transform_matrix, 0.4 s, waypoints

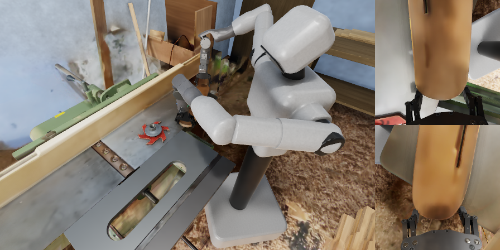R 198 -503 19, 7 28 -96, 97 -24 0, 72. L 354 -174 17, -7 -18 -98, -91 41 -1, 72. Camera 441 543 758, -9 -69 -72, -99 14 0
right matrix: 0.230 0.971 0.072 0.198 0.930 -0.241 0.277 -0.503 0.286 0.003 -0.958 0.019; gripper: 0.072
left matrix: -0.408 -0.910 -0.073 0.354 -0.892 0.414 -0.179 -0.174 0.193 -0.008 -0.981 0.017; gripper: 0.072

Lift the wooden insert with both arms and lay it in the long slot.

right matrix: 0.221 0.973 0.071 0.215 0.927 -0.232 0.295 -0.463 0.303 0.001 -0.953 0.046; gripper: 0.058
left matrix: -0.420 -0.904 -0.086 0.362 -0.883 0.428 -0.191 -0.147 0.209 -0.004 -0.978 0.045; gripper: 0.058
